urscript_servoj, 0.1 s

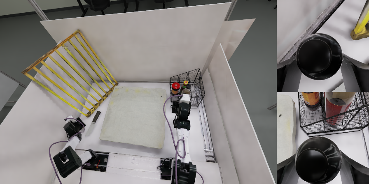R joints -7 74 53 -7 -1 0, 387 -344 193, 85 -9 -52, -11 -99 0, 65. L joints 40 70 22 18 0 0, 249 513 65, 65 55 -52, 64 -77 0, 65. Camera -12 -196 1064, 51 17 -84, 9 -99 -14
servoj([-0.1252, 1.2893, 0.9195, -0.1262, -0.0207, 0.0018]) # right
rq_move(74) # right
servoj([0.6959, 1.2285, 0.3776, 0.3166, -0.0014, 0.0025]) # left
rq_move(74) # left

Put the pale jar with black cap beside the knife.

rq_move(189) # right
servoj([0.6957, 1.2270, 0.3799, 0.3188, -0.0021, 0.0046]) # left
rq_move(170) # left
